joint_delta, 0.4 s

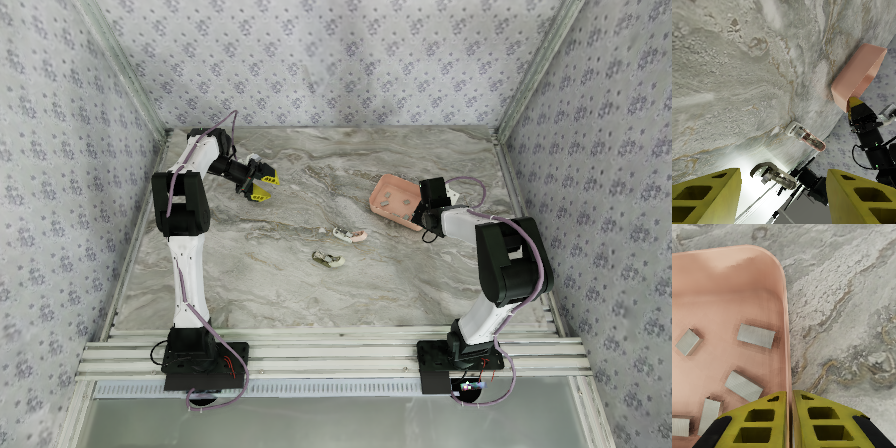R joints 10 96 47 -10 13 39, 374 -277 38, 53 -14 -84, -48 -86 -16, 2. L joints -1 142 121 -79 55 -11, 448 173 87, -10 -82 -57, 35 -57 75, 45. Camera -172 -6 948, 50 0 -86, -1 -100 0

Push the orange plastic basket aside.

R503487494472517518498
